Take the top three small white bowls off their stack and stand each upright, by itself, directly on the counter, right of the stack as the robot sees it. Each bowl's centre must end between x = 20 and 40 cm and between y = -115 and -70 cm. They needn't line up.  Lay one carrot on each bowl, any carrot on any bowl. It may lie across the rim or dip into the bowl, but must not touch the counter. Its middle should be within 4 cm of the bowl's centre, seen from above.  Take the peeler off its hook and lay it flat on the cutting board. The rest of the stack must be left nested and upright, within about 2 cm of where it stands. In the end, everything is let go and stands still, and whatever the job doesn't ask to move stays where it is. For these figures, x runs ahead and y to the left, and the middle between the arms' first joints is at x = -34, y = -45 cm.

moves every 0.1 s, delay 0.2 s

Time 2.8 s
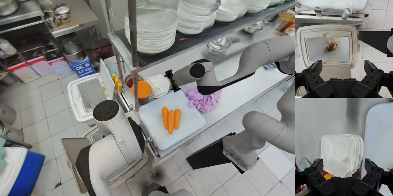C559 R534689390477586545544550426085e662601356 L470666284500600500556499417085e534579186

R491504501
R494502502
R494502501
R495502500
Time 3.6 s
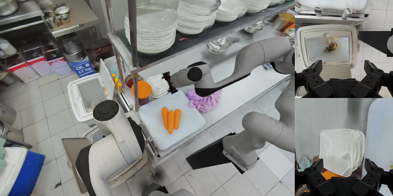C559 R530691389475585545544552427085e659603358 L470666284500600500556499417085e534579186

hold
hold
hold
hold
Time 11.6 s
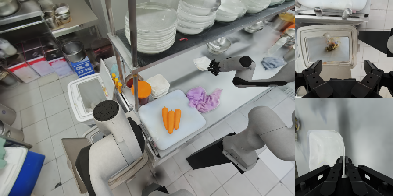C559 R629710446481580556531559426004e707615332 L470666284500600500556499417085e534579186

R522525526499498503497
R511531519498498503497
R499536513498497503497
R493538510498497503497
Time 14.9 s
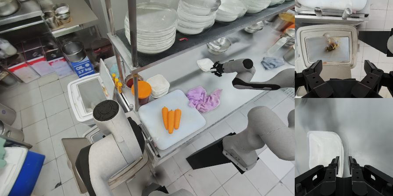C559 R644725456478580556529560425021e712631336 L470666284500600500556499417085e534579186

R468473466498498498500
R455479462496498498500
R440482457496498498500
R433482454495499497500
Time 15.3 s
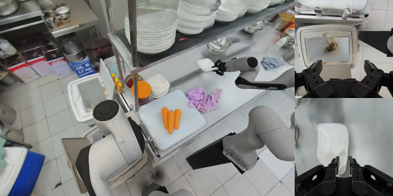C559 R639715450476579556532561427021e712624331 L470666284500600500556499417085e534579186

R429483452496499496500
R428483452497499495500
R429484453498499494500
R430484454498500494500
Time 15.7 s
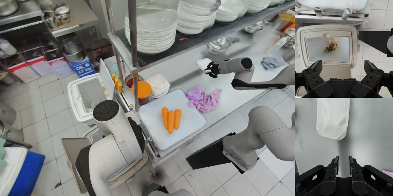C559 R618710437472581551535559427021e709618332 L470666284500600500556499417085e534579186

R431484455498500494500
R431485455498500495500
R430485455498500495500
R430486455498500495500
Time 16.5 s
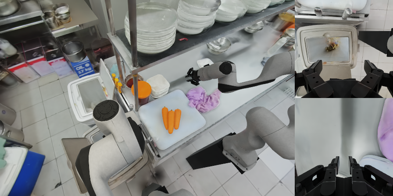C559 R572701410470584545544554428021e692608344 L470666284500600500556499417085e534579186

R431494459500503497500
R432494462501504497500
R442495470501505498500
R450496476501505498500
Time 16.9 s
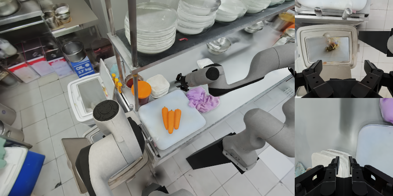C559 R550699394470585543547552428021e677605352 L470666284500600500556499417085e534579186

R464502488501505498500
R474508498501505498500
R483517508501505499500
R487522514501505499500
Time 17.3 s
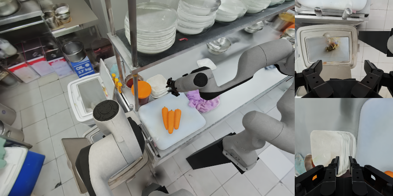C559 R535699385471585543547552429021e663603357 L470666284500600500556499417085e534579186

R490520515501504500500
R489516513501503500500
R488512510
R487510508
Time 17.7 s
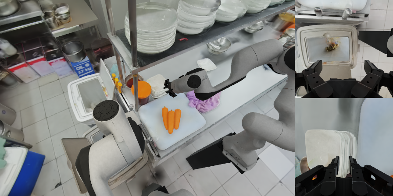C559 R533706388474586544547551428021e657605360 L470666284500600500556499417085e534579186

R488506505501502503500
R490503503500502503500
R491500501500502503500
R491499500
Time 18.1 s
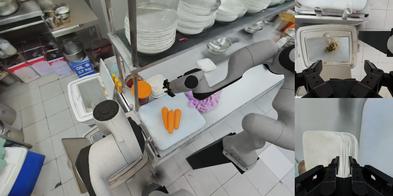C559 R532709391475586544547551428021e655606362 L470666284500600500556499417085e534579186

R492498500
R492498500
R493499500
R495500500
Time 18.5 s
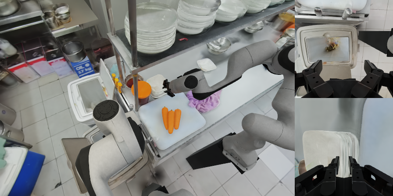C559 R531709391474586544546551427021e654607362 L470666284500600500556499417085e534579186

R497500500
hold
hold
hold
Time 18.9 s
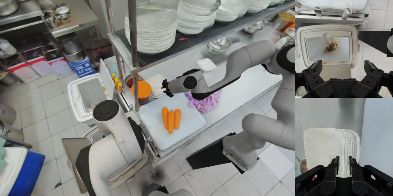C559 R530709391473585545544552427021e653607363 L470666284500600500556499417085e534579186

hold
R501500500500500500479
R501500500500500500479
R501500500500500500483
R501500500500500500492
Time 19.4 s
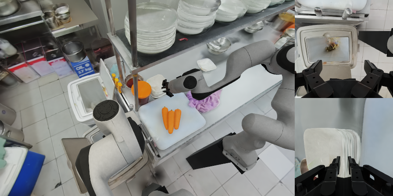C559 R530709391473585545544552427013e653607363 L470666284500600500556499417085e534579186

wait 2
R502494499501500500500
R503488498503500501496
R505482498504500502496
R506478497505500502496
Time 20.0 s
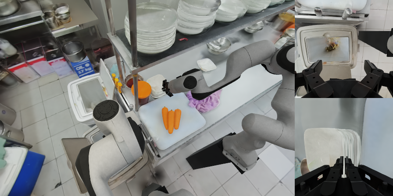C559 R529708391473585545544552427004e653607363 L470666284500600500556499417085e534579186

R507482496504500501497
R507486497504500500497
R506490498503500500497
R505492498503500499497
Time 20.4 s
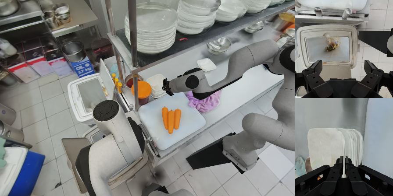C559 R530705391471584546543554428004e655607362 L470666284500600500556499417085e534579186

R505492498503500499497
R504492498503500499497
R504493499503500499497
R504495500
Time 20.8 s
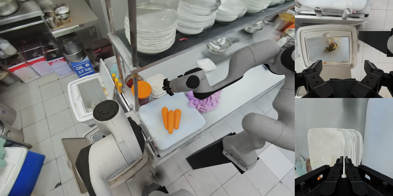C559 R530704390471584546543555428004e656606361 L470666284500600500556499417085e534579186

R503497500
hold
hold
hold
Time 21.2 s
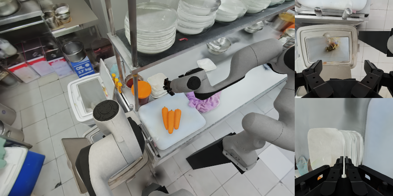C559 R531703390472582549543557430004e656604359 L470666284500600500556499417085e534579186

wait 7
R502493500500500501497
R506485499501500502497
R514479502
R521476504502500501497
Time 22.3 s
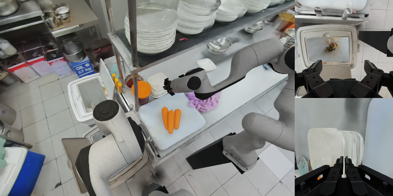C559 R531702391471582549543557430004e657603358 L470666284500600500556499417085e534579186

R534483512502501500497
R543491518502501499497
R558499529501502498497
R569502536501503497497
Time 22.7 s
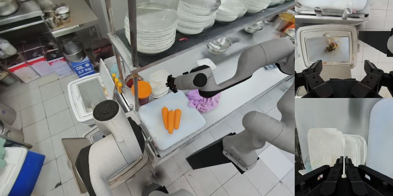C559 R536695393469581551539559430004e664601355 L470666284500600500556499417085e534579186

R576506542502503498497
R578508543502503498497
R576514542502502498497
R573521541502501499497
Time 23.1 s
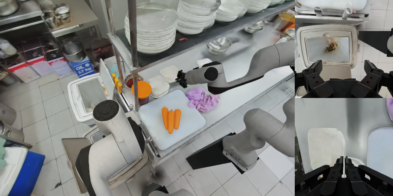C559 R557696405473581552535558427004e677601349 L470666284500600500556499417085e534579186

R570529540501501499497
R567533540501501500497
R564534540
R560533542501500500497
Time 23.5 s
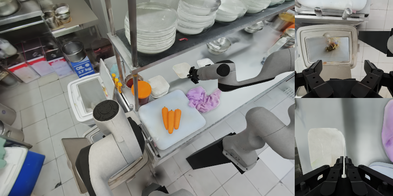C559 R581702418477581554532559426004e689603342 L470666284500600500556499417085e534579186

R551528539
R541524535501499501497
R525525526
R514529519
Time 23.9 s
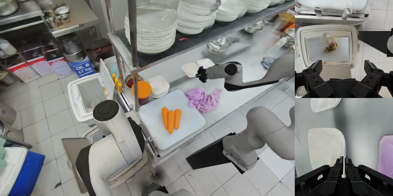C559 R602712429480582554529558424004e697609340 L470666284500600500556499417085e534579186

R503531512502497500497
R496533508502497500497
R492529507
R492525507
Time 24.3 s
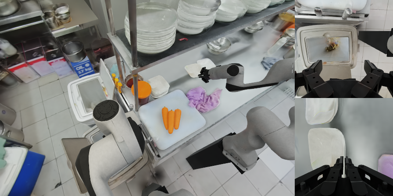C559 R609720433480581555529558424004e701615341 L470666284500600500556499417085e534579186

R494517508
R496511508
R497507508
R498505508
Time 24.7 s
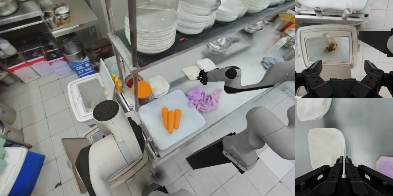C559 R607725433477581554530559425004e702620343 L470666284500600500556499417085e534579186

R498505507
R498505507
R497505506
R498504504
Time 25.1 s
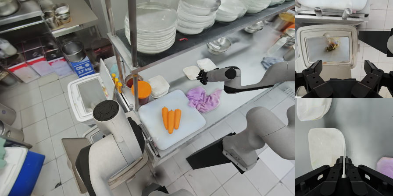C559 R607726434478581555530559425004e702621344 L470666284500600500556499417085e534579186

R499503502
hold
hold
R502501499
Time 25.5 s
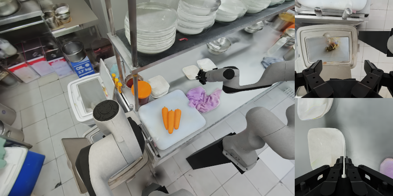C559 R606727435478580556530560426004e702622345 L470666284500600500556499417085e534579186

R502501499
R502501499
R502501499
R502501499
R502501499
R502500499
R502500499
R502500499499500500517
R501500499499500500517
R503493495499500500515
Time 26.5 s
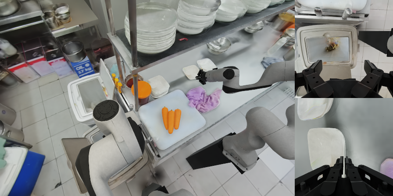C559 R606727435478580556530560426005e702623345 L470666284500600500556499417085e534579186

R502484492500500500507
R501471485
R500461478
R493460473499498499500
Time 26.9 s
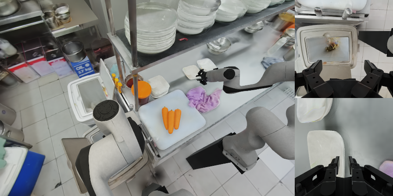C559 R608726435479580556529560425021e702622344 L470666284500600500556499417085e534579186

R486463469498496497500
R469470465497494496500
R456475461497493496500
R441477457497492496500
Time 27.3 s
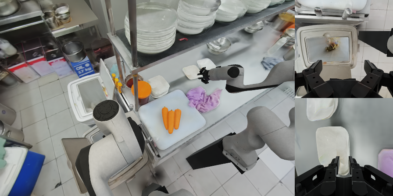C559 R606716430477580556528560425021e703616339 L470666284500600500556499417085e534579186

R433478454497492495500
R428478453496493494500
R426477453496494494500
R427479454497494495500
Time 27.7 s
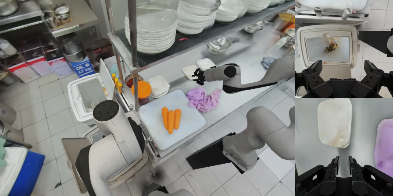C559 R589709419473582551534558426021e696609341 L470666284500600500556499417085e534579186

R428480454498495495500
R429485454498496496500
R429488454499498496500
R430492457500499497500
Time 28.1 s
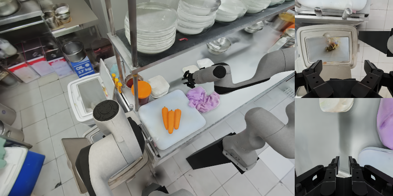C559 R566703405472584546541554426021e685605348 L470666284500600500556499417085e534579186

R431494460
R441495467
R450496473
R464503486
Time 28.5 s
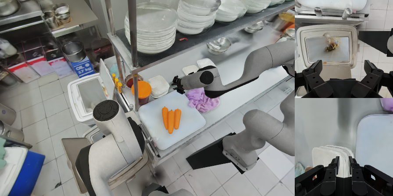C559 R545702391472585544544552427021e670603354 L470666284500600500556499417085e534579186

R474508495
R482516505
R486521511
R488520511
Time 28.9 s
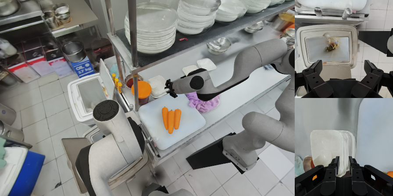C559 R534703386473585545544552427021e659603358 L470666284500600500556499417085e534579186

R488516509
R487513506
R486511504
R487507501
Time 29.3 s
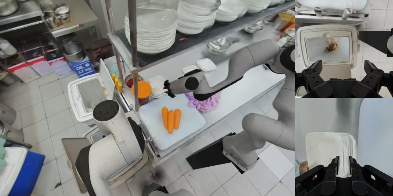C559 R533709390475586545544552426021e654605361 L470666284500600500556499417085e534579186

R488503499
R489500497
R490499497
R491499497
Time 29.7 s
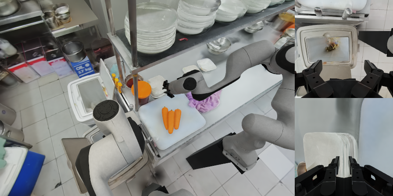C559 R532712391476586545544551426021e652607362 L470666284500600500556499417085e534579186

R491499497
R492499497
R495500498
R497500499
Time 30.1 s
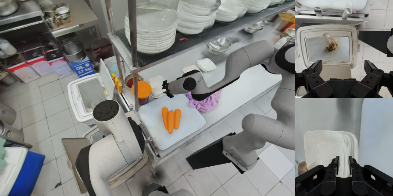C559 R530711391475585545544552427021e652607363 L470666284500600500556499417085e534579186

hold
hold
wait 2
R501499500500500500479
R501499500500500500479
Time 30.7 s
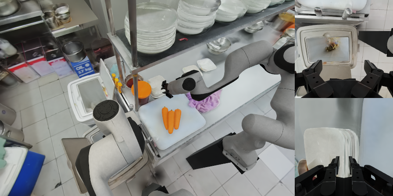C559 R529711390474585545544552427021e651608363 L470666284500600500556499417085e534579186

R501499500500500500483
R501499500500500500492
hold
hold
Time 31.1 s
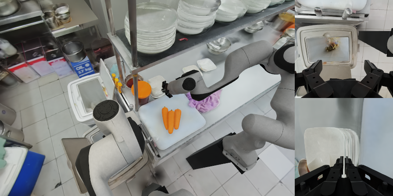C559 R529711390474585545544552427004e651608363 L470666284500600500556499417085e534579186

R503494499501500500500
R504488498502500501497
R505482498504500502497
R507478497505500502497
R507482496504500501497
R507487497504500500497
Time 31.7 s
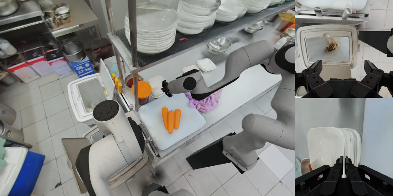C559 R529709391472584546543553427004e652607363 L470666284500600500556499417085e534579186

R506491498504500500497
R505493498503500500497
R504493499
R504493499
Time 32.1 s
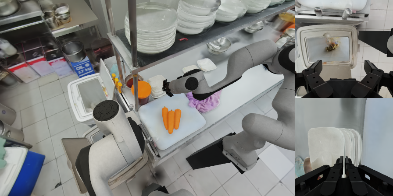C559 R529707390471584547542555428004e654606362 L470666284500600500556499417085e534579186

R504493500
R503495500
R502497500
hold
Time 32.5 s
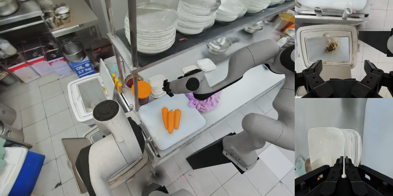C559 R530706390471583548542556429004e654605361 L470666284500600500556499417085e534579186

hold
hold
hold
hold
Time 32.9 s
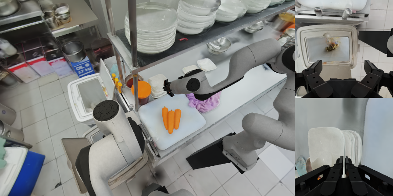C559 R531705390471582549542557429004e654603359 L470666284500600500556499417085e534579186

R502493500500500500497
R505486499501500501497
R512480501502501501497
R519476503
R528483509502502500497
R535490514501503499497
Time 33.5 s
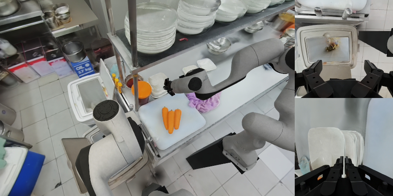C559 R532701390470581550541558430004e657602358 L470666284500600500556499417085e534579186

R549498523500505498497
R558501531500506498497
R564502536500506498497
R566501538500506499497
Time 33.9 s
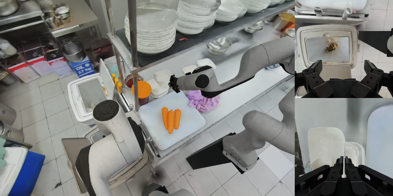C559 R542698396472580553537560429004e665599353 L470666284500600500556499417085e534579186

R557503532500504499497
R547505527500503499497
R533513519
R522522514500501499497
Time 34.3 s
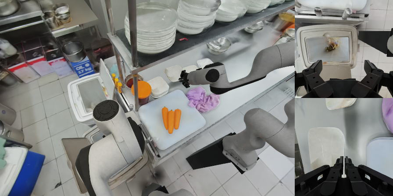C559 R562699408477580555531560426004e677598347 L470666284500600500556499417085e534579186

R511536508
R504547504
R496554501
R492557500498499502497
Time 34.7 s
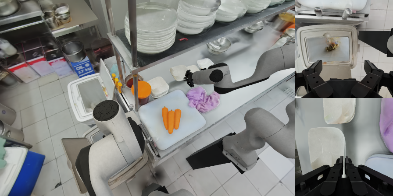C559 R572705412480580557531560426004e680600346 L470666284500600500556499417085e534579186

R489548503498500502497
R489539506
R490528507
R491522508
